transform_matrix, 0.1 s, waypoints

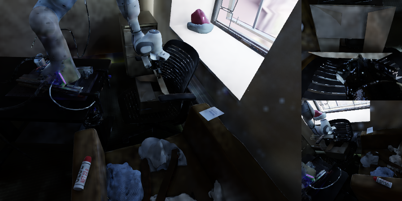R 556 223 174, 13 3 -99, -26 97 0, 0. Camera 541 -798 868, -3 73 -68, 100 5 0
matrix: -0.957 -0.258 0.130 0.556 -0.256 0.966 0.034 0.223 -0.135 0.000 -0.991 0.174; gripper: 0.000

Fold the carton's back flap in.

matrix: -0.960 -0.249 0.130 0.544 -0.246 0.968 0.040 0.220 -0.136 0.006 -0.991 0.143
